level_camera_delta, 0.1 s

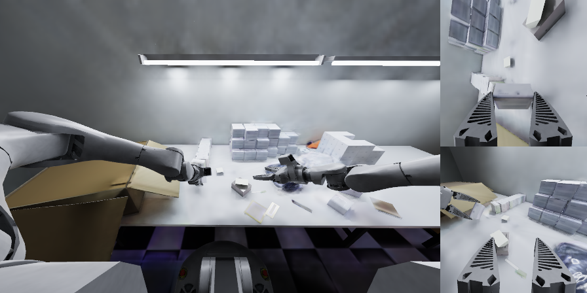R 240 503 558, -54 54 64, 77 0 64, 107. L -117 547 586, 9 71 70, 11 69 -71, 107. Base. Camera 654, 0 50 86, 100 0 0

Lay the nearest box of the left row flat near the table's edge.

R500500500500500500501 L502503494500512512493 B500500500
